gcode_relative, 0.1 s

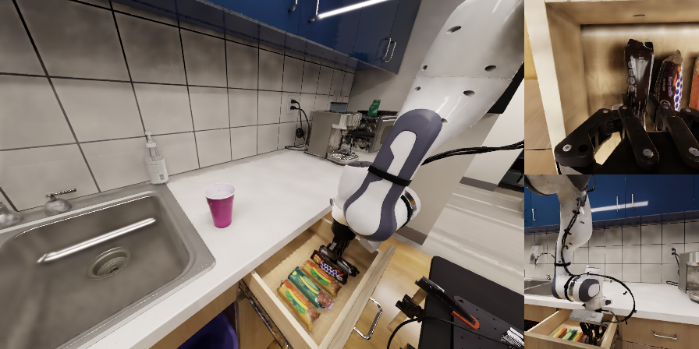R 418 -86 60, -3 1 -100, 6 100 1, 27. Camera 313 381 553, 65 -63 -42, -68 -73 3

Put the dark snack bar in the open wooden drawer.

G91 G1 X0.4 Y-0.3 Z0.0 A-0.1 B-0.3 C-0.3 S26.4
